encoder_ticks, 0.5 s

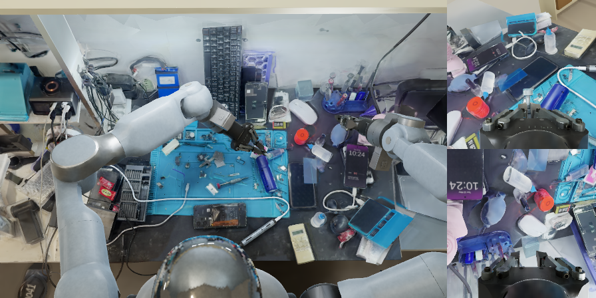R joints 79 31 -145 97 -48 11 5, 565 -385 169, 61 24 -75, -2 96 29, 26. L joints -16 -73 66 -64 -33 -12 58, 476 -156 104, -25 -70 -67, -78 56 -28, 7. Camera 14 -15 1269, 38 -1 -93, -1 -100 1
2949,2402,400,3149,1503,2171,2103,26,1869,1220,2795,1320,1677,1916,2703,7

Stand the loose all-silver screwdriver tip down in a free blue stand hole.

2980,2347,392,3271,1497,2080,2062,26,1896,1220,2756,1365,1579,1970,2719,0
